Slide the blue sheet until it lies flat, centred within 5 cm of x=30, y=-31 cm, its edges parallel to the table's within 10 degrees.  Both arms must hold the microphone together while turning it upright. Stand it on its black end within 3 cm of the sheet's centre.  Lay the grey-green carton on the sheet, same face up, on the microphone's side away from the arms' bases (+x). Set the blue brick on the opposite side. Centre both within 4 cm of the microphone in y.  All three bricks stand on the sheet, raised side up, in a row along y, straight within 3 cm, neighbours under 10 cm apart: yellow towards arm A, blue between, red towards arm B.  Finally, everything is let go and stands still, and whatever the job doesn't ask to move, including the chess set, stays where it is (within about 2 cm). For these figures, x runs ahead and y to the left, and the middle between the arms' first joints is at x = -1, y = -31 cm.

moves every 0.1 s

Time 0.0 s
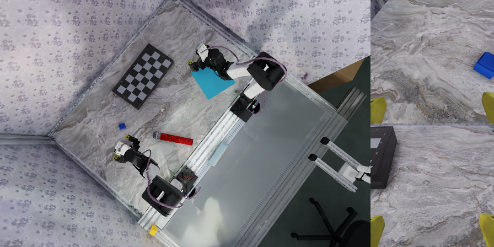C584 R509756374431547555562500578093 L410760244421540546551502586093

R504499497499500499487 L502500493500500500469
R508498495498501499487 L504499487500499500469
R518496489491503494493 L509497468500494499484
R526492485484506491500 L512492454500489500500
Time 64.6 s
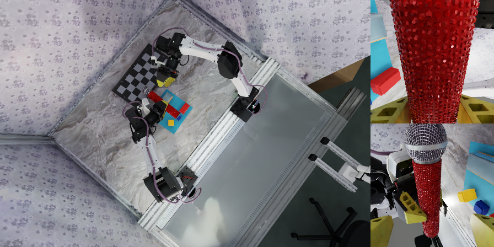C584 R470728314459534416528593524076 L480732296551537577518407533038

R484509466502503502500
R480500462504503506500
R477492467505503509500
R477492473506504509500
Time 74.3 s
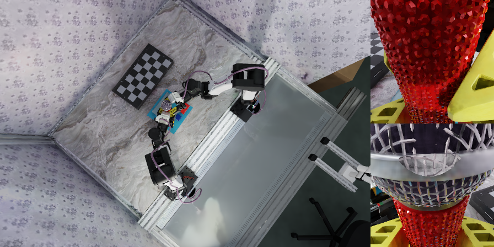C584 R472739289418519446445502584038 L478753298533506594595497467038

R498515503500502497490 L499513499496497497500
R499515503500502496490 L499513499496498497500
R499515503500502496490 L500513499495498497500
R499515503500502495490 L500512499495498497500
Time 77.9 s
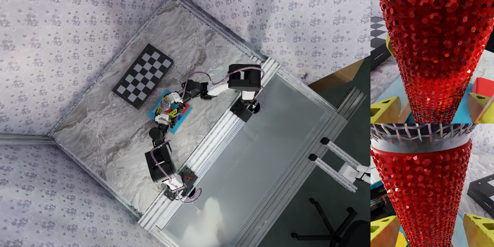C584 R471744290417523449448504586062 L477758297528512595596490473063

R501494497 L503491501505504503500
R501492496499497502500 L503490501505504503500
R501491496499497503500 L503489502506504504500
R501491496499497503500 L503488502506503504500
R501491496499497503500 L502487499506503504500
R501491496499497503500 L501486495506504504500
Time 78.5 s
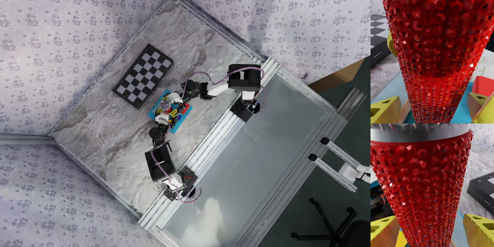C584 R471745291417525449449504586062 L477759296528513595596489473063

R504489497499497503500 L499483487506504504500
R506486499499497504500 L497478481506504504500
R513483504500498504500 L493472470507504504500
R518477508500497505500 L492468463508506505500
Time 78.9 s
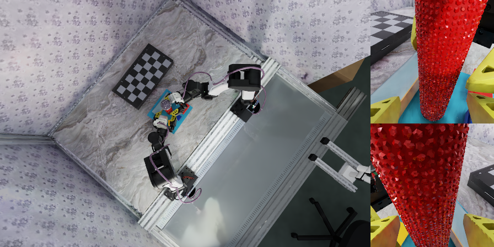C584 R474748292418528450450506586062 L474758289524513596597488477063

R527467512500497506500 L494468459507507505500
R533459514499496508500 L497470458507509505500
R538459514499494508500 L501475463506510505500
R540463513499493507500 L503480467505511505500
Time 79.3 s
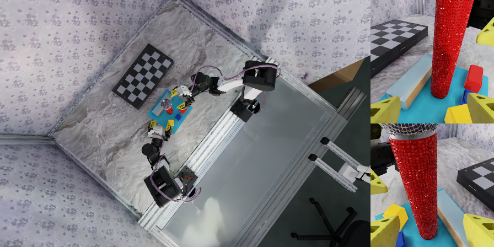C584 R484741301415526453453505588062 L469751278522510597597489479063

R536469508499493505500 L507485475503511504500
R532474503499492504500 L510488481503511504500
R524479498499492504500 L512491488503510504500
R519484496499492503500 L511494492503509503500
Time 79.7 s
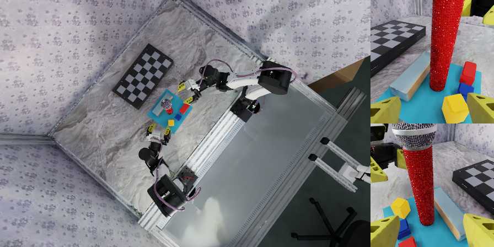C584 R491736305415524453453505588062 L468749273524510597597489477063

R513486493500493503500 L510493494504508504500
R509486492500493504500 L508490495505508504500
R506484492500494505500 L507490496505507505500
R505484493500494505500 L507490496505507505500
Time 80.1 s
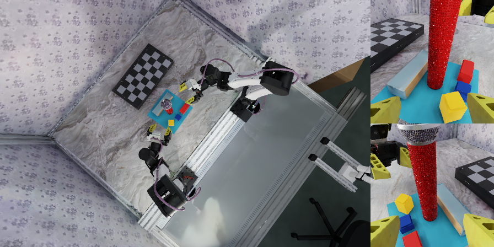C584 R493737305417526451451506587062 L469750273525511596596488476063

R504484493500495506500 L507490496505507505500
R504483494500495506500 L507490496505507505500
R504482494500495506500 L507489497505507505500
R503482494500495506500 L507489497505507505500
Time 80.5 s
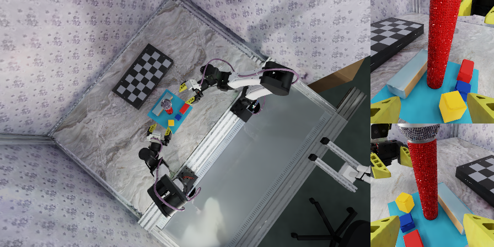C584 R494738305417527451451507587062 L469750272525512596596487476063

R503482494500495506500 L507489497506507505500
R503481494500495507500 L506488497506507505500
R503481494500495507500 L506488497506507505500
R503481494500495507500 L506488497506507506500
R503481494500495507500 L506488497506507506500
R503481494500495507500 L506488497506507506500
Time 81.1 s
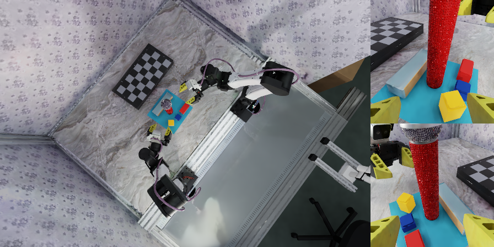C584 R494737304417526450450507586062 L469750272526512596596487476063

R502483495501496506500 L506488497506507505500
R501487496501497505500 L506488497506507505500
R500492498501499503500 L506488497506507505500
R499495499 L506488497506507505500
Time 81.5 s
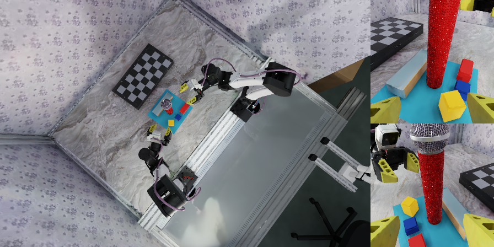C584 R495734303418523448447505585062 L469750272526512596596487476063

R499495500 L506488497506507505500
R499496500 L506488498506506505500
R499496500 L506488498506506505500
R499496500 L506488498506506505500
R499496500 L506488497506506505500
R499496500 L506488498506506505500
R499496500 L505489498506506505500
R499496500 L505488498506506506500
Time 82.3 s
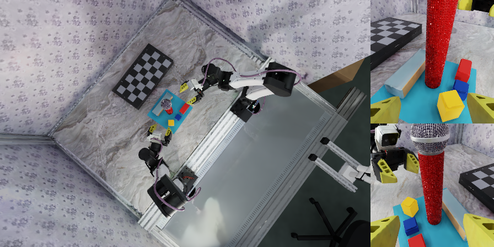C584 R495734303418523448447505585062 L470750272527511596596487475063

R499496500 L504488498506505506500
R499497500 L504489498505505506500
R499498500 L504489498505505505500
R499498500 L504489498505505505500
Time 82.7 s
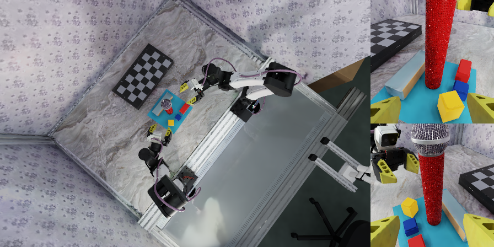C584 R495733303418523448447504585062 L470749272527511596596489474063

R499498500 L504491498505505504500
R499498500 L504491498505505504500
R498498500 L504491498504505504500
R499498500 L504491498504505504500
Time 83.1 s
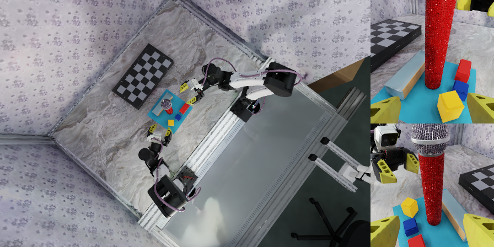C584 R495733303418523448447504585062 L470749272527511596596489474063

R499498500 L504491498504505504500
R498498500 L504491499504505504500
R498498500 L504491499504504504500
R499499500 L504491498504504504500
